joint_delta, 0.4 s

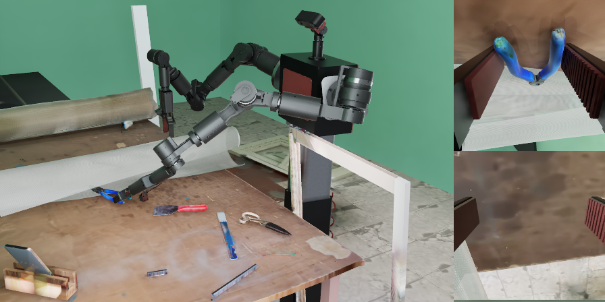R joints -70 61 125 -111 45 143 16, 428 -439 108, -4 -1 -100, 2 -100 1, 86. L joints -16 92 101 -49 74 44 -73, 713 -41 17, 43 -70 -56, 86 52 1, 52. Camera 940 1736 842, -32 -88 -34, -94 34 0

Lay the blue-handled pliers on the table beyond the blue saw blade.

R499502498500499499501500 L466478489404461530585459
